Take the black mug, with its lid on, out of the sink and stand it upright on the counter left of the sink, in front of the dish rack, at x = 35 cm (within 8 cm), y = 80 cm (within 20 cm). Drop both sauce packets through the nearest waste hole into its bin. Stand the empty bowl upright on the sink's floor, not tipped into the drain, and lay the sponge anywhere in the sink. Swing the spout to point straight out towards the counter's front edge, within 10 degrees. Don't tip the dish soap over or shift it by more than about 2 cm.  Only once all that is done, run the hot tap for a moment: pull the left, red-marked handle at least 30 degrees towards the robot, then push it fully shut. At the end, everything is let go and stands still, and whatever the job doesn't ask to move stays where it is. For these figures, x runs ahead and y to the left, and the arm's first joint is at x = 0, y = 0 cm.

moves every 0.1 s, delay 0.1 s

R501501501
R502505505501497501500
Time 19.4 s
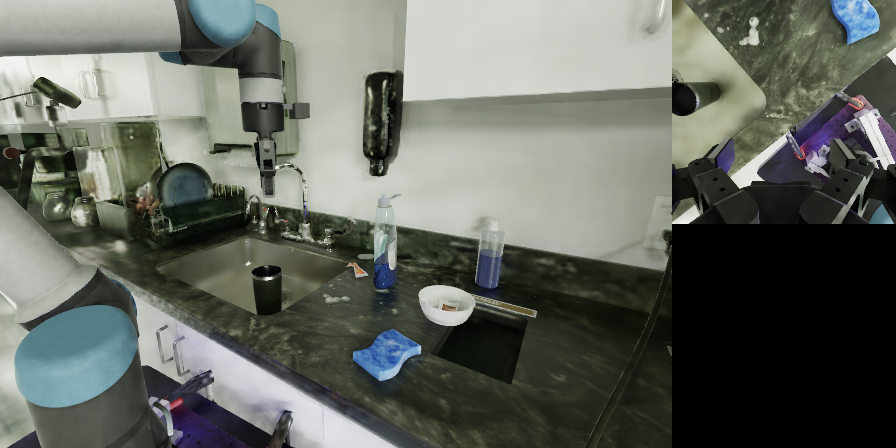C516 R466533409499600500525500403085

R505511511503494502500
R507519517504490503500
R509525521505488503500
R510531525506485504500
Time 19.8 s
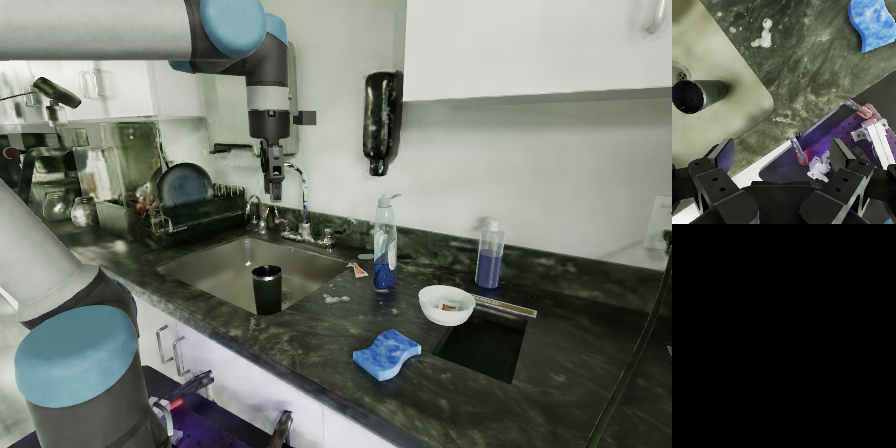C516 R468538415497600505534505406085

R511536529508483504500
R511541532510480505500
R510545533511478504500
R508548534513476504500
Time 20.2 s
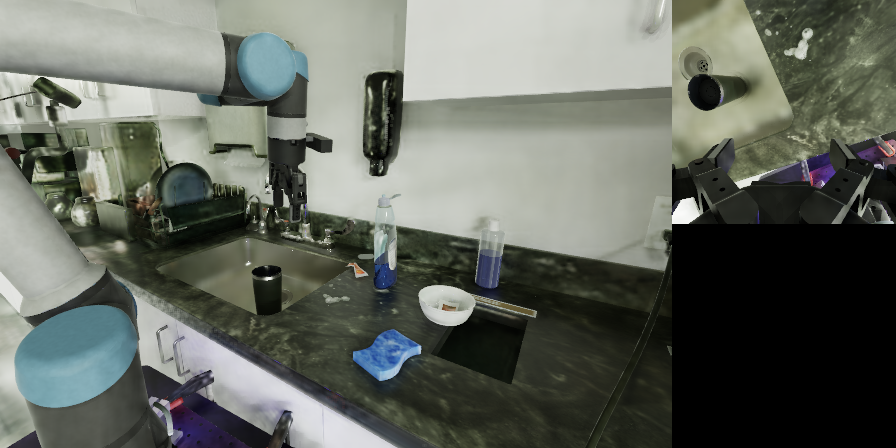C516 R473551426490598515555518419085

R506551535514476503500
R504552534515475502500
R501553533516474501500
R498552530517473499500
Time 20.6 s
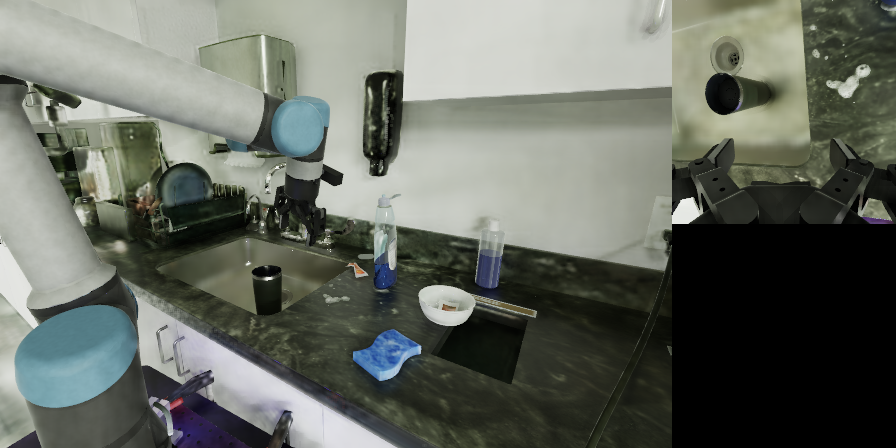C516 R475568439481594529577532445085

R495551528519474499500
R492549526519475498500
R489547523520475497500
R486544520520476495500
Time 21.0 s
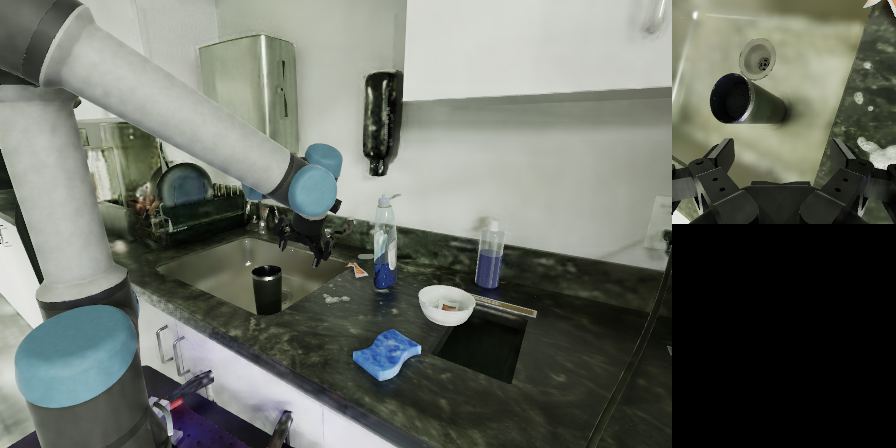C516 R473585450472586544591538482085

R483540517521477494500
R481536514520479494500
R479532512520480493500
R479528509519482493500
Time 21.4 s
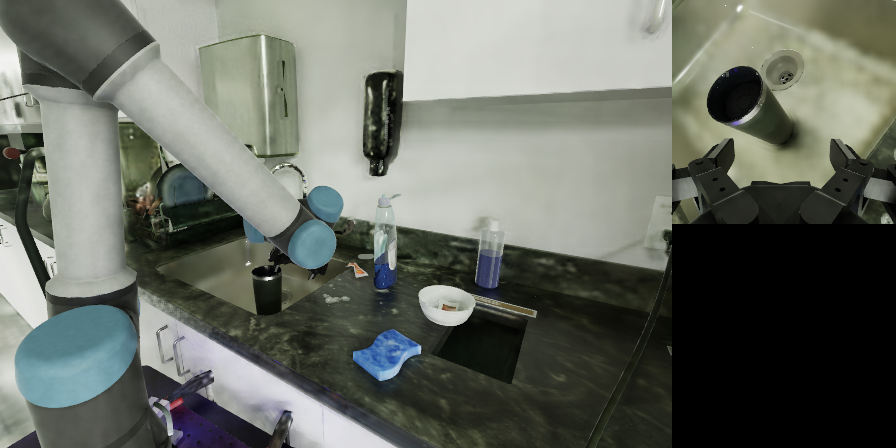C516 R468598456465575556594530518085

R479524507519484493500
R479520504518486493500
R480516503516488493500
R482513502514489494500
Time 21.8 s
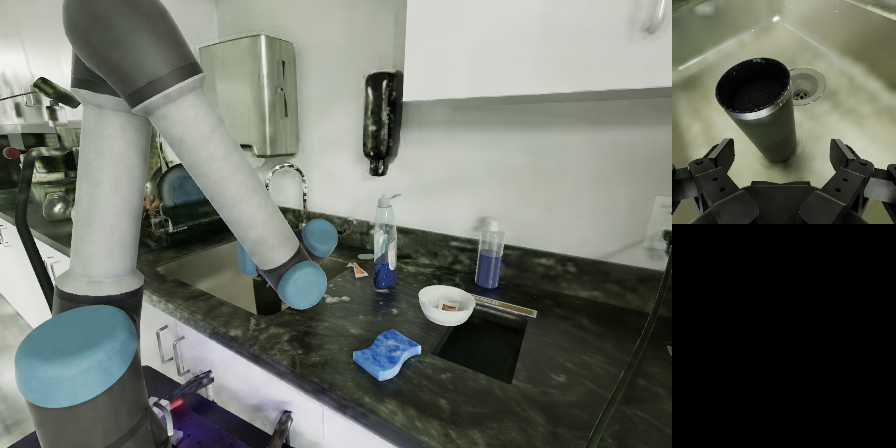C516 R461605459461564566590513541085

R484510501512491495500
R486508499510493496500
R489506499507496497500
R493504499504498498500
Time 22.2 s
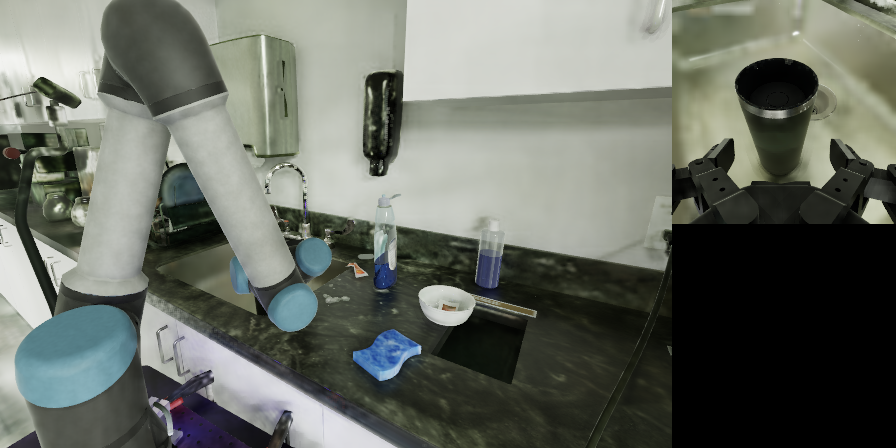C516 R456608459459558570586501550085

R496503499
R497502498
R497502498
R497502498
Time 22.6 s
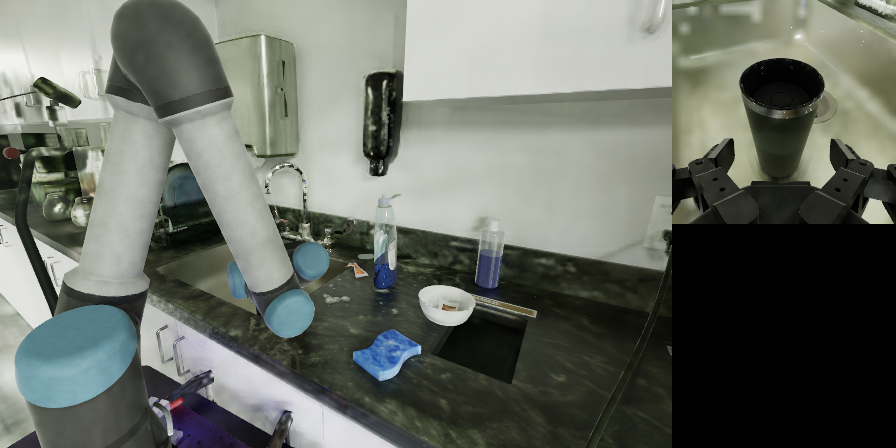C516 R456608460459557571586499551085

R498501498
hold
hold
hold
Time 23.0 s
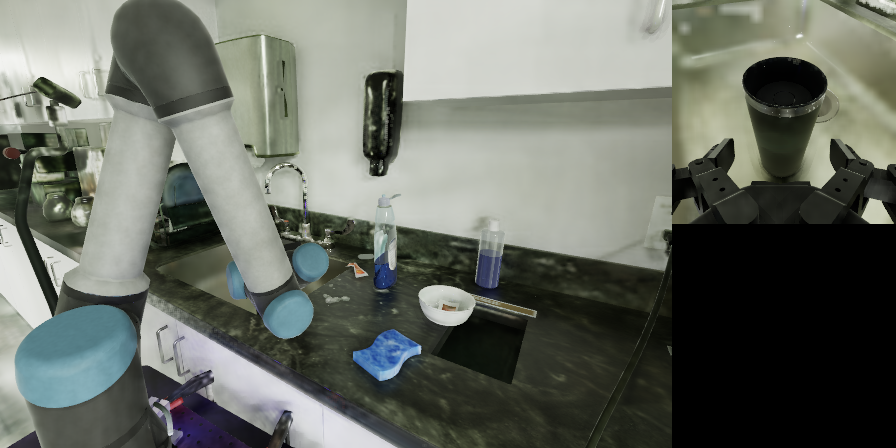C516 R455608459459557571586500551085

hold
R498502504
R496504508
R494506510
R495505510
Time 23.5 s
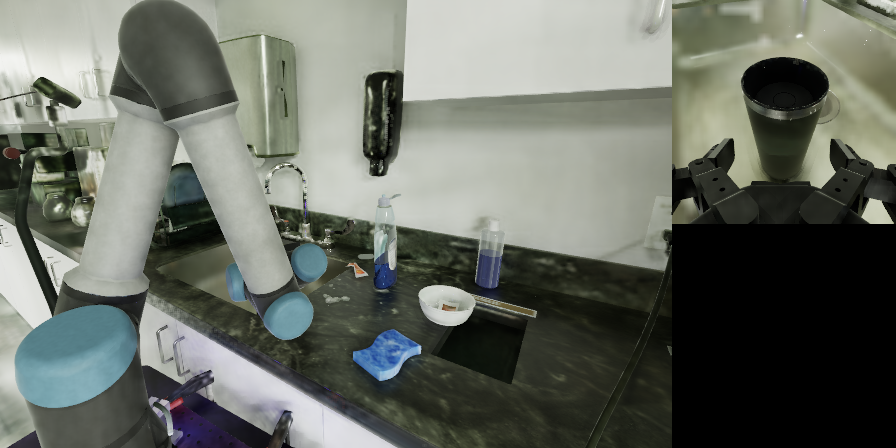C516 R454609461459557571586500551085

R495505511
R495505511
R494506511
R494506511
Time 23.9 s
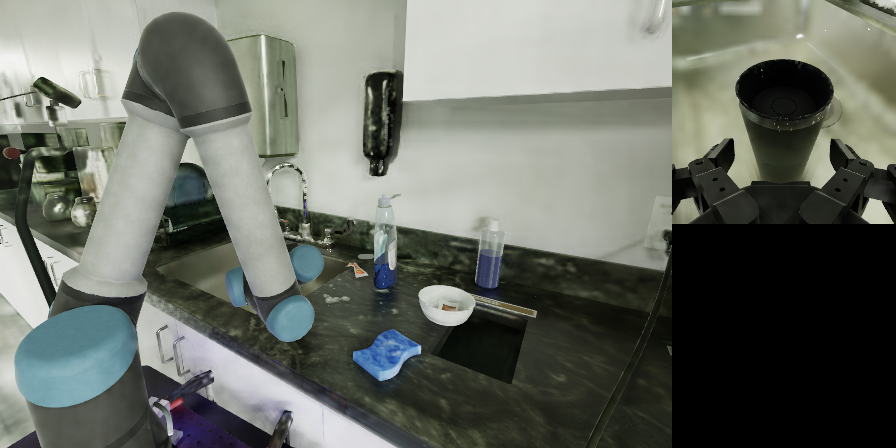C516 R452611464459557571586500551085

R494505512
R494504512
R494503512
R494503511
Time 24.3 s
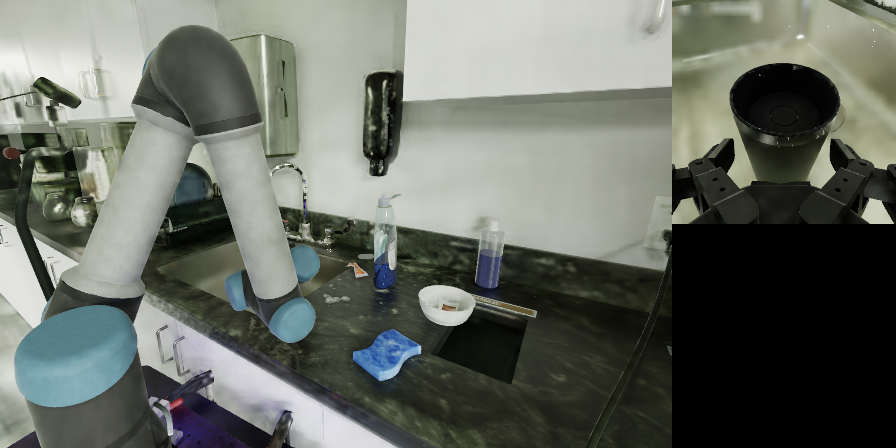C516 R450612468459557571586500551085

R494502511
R494502512
R494502512
R494502512
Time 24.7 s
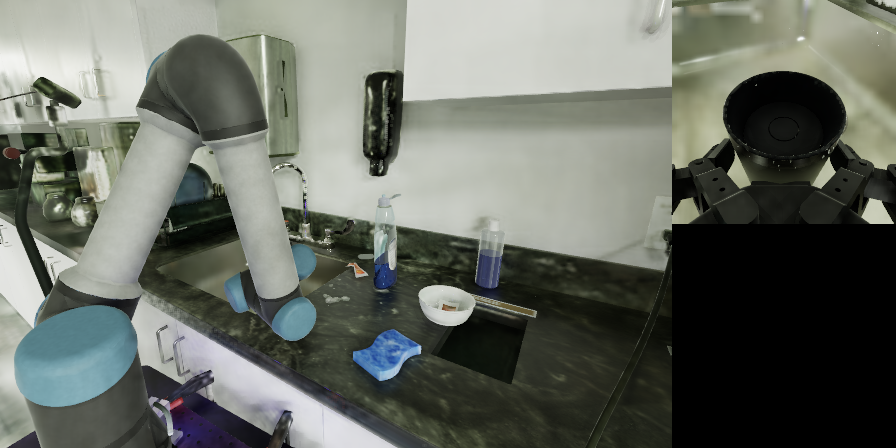C516 R448613472459557571586500551085

R496502508
R498501504
R500501501499499500460
R500501501499499500460
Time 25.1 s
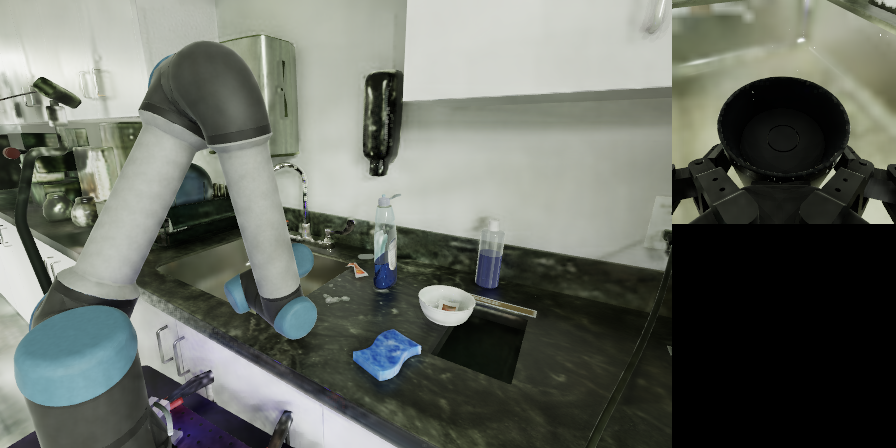C516 R447613474458557571586500551084

R500500502500500500460
R499500501500500500460
R498481501500500500460
R497462500500500500460
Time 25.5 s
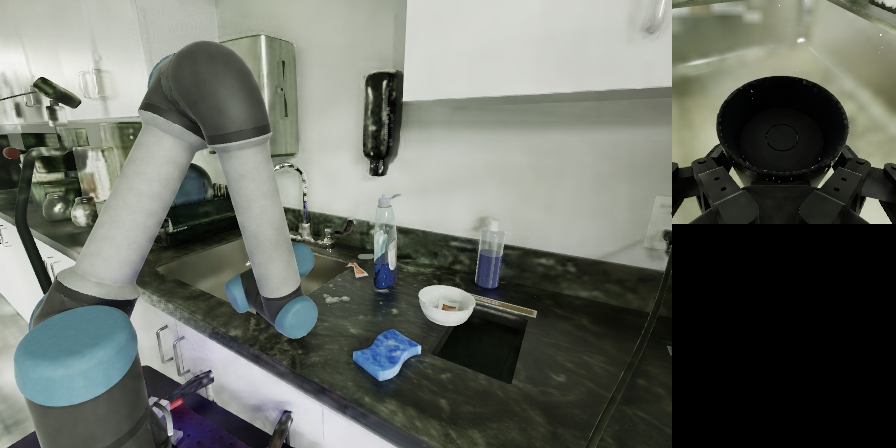C516 R446612474458557570586501551082

R483448500
R469450498
R454454497
R450457496
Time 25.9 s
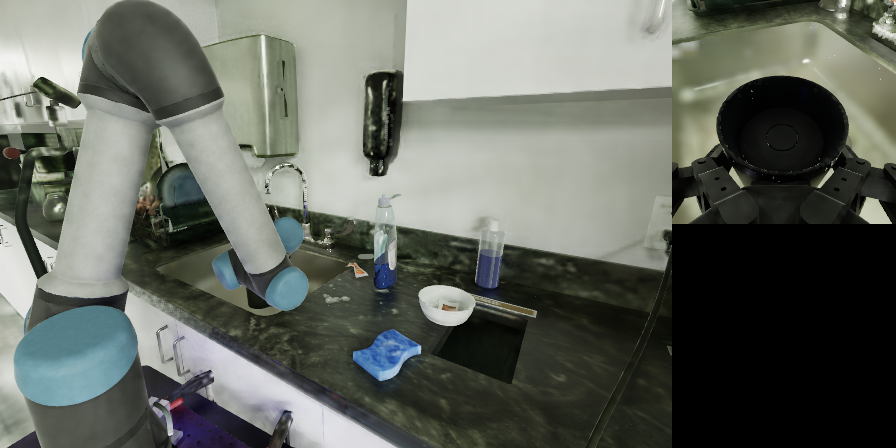C516 R437594474458557571586500551082

R448460496
R448461496
R448461496
R448460496
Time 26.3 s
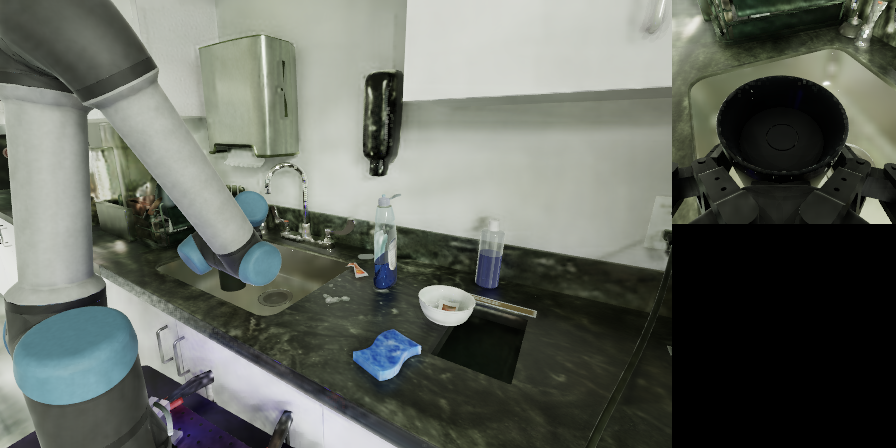C516 R418580472458557570586500551082

R453463496
R456466496
R474480498
R489490500
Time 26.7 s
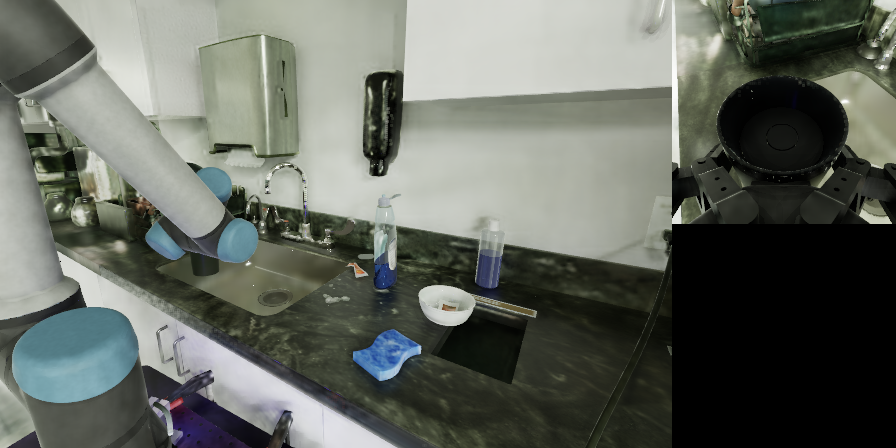C516 R403569471458557570586500551082

R501498502
R501497501
R501498501
hold
hold
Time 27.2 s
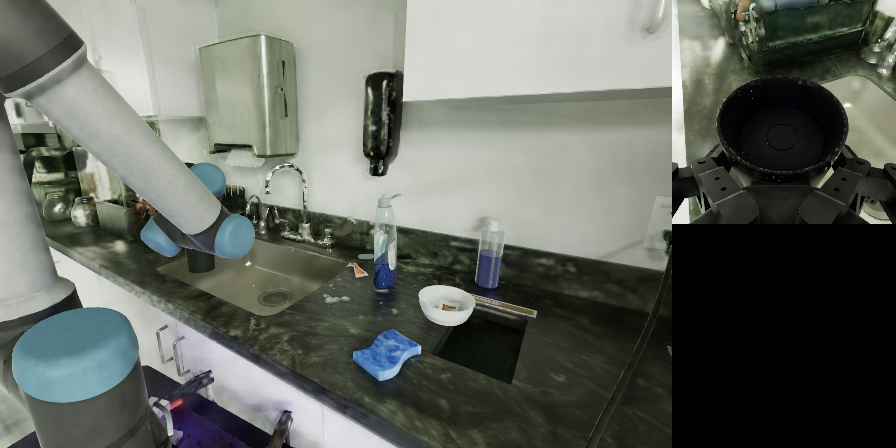C516 R403569471458557571586500551082

hold
hold
R497499504499499500490
R488498515499498499490
R472497531498496499490
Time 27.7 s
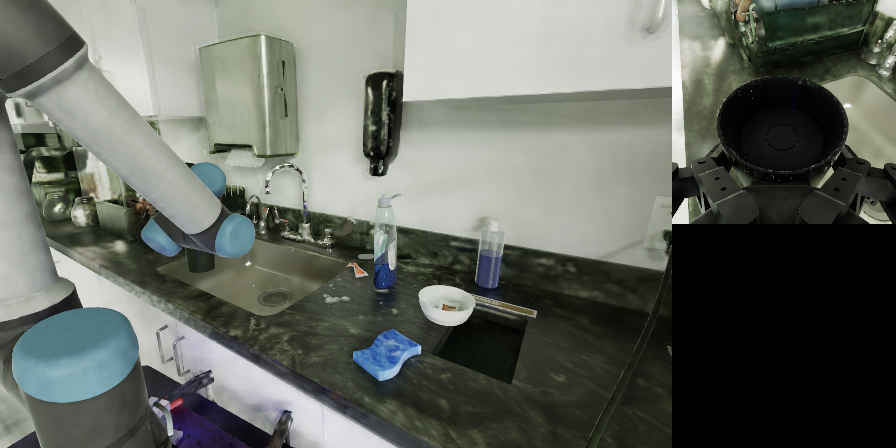C516 R402568473458558570586500552082

R454498546498495498490
R435500555498493499490
R416503559499493499490
R399506556500493500490
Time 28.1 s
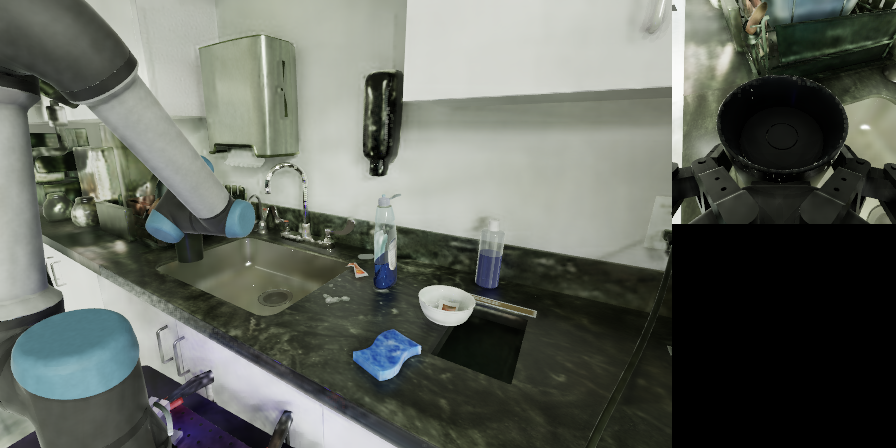C516 R381568491454560565581500558082

R387508548501494500490
R383511537501494501490
R390511524501495501490
R410511513501496502490
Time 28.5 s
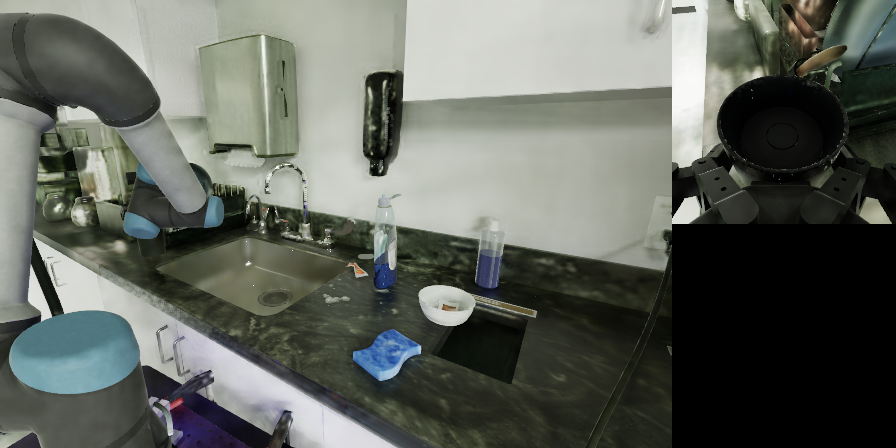C516 R340571507448559562577500564081

R441508505
R474505502
R494502500
hold
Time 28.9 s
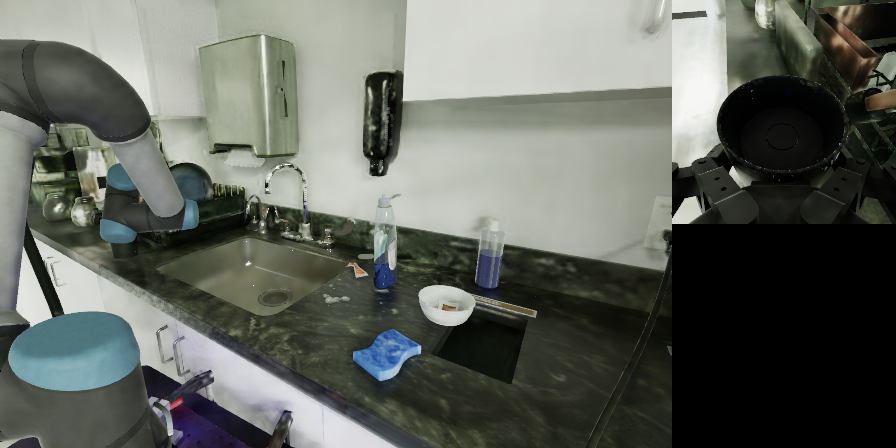C516 R325572508446557562576500565081

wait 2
R499504500
R499507500
R499509500
R500510499
R500507499
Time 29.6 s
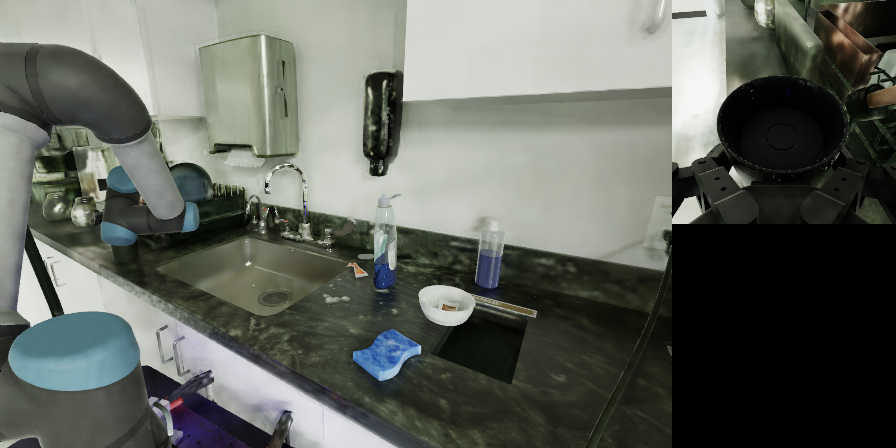C516 R325575508446557562576500565081

R500505499
R500502499500500500514
R500502499
R500502499
